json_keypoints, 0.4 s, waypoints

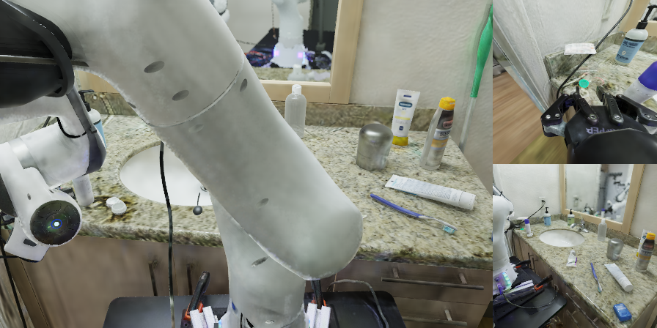R 322 484 38, 75 50 -44, 56 -83 1, 46. Camera -402 46 577, 85 -3 -53, -3 -100 0
{"arm": {"points": [232.1, 423.1, 90.5, 303.0, 510.8, 37.9, 340.3, 456.2, 38.6]}}

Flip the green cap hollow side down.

{"arm": {"points": [262.0, 441.5, 68.6, 334.9, 531.4, 23.1, 371.9, 477.4, 22.9]}}
